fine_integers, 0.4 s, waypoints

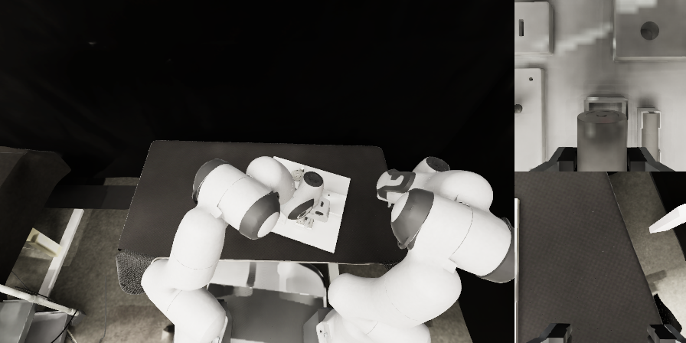R 419 -468 158, 0 0 -100, -28 -96 0, 53. L 407 -104 53, 0 1 -100, -28 -96 -1, 32. Camera -145 49 1152, 57 4 -82, 7 -100 1
41907,-46785,15804,-31083,4442,47,5338,40711,-10412,5272,-31042,4370,-1,3233

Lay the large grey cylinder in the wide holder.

41919,-46722,15805,-31083,4299,78,5332,41269,-10912,4496,-31137,4291,12,0
